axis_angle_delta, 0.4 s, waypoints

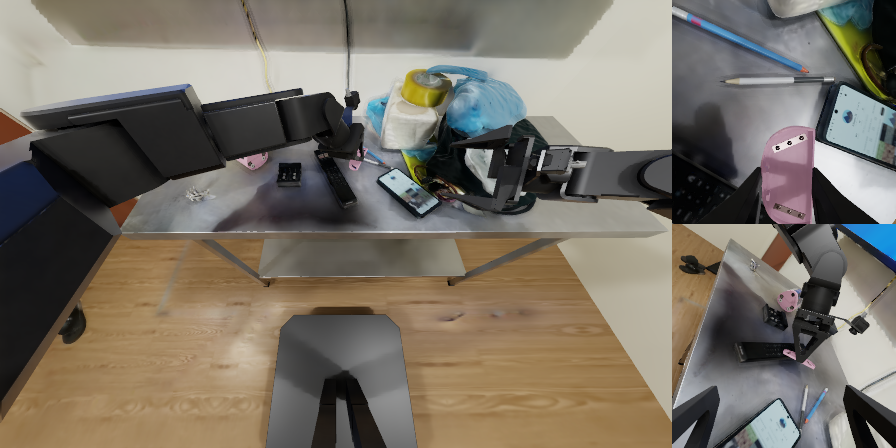R 474 -188 178, 32 92 -23, 77 -11 62, 84. L 624 -30 82, 25 -52 -82, -52 -78 34, 32. Base. Camera 220 25 423, 50 0 -87, 0 -100 0

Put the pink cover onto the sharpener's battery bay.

right position: 3.3 5.5 -0.8; rotation: 0.74 -0.34 0.58 15.3; gripper: 8.5
left position: -2.5 1.9 2.6; rotation: -0.95 -0.20 -0.22 17.0; gripper: 2.1
base: 0.0 0.0 0.1
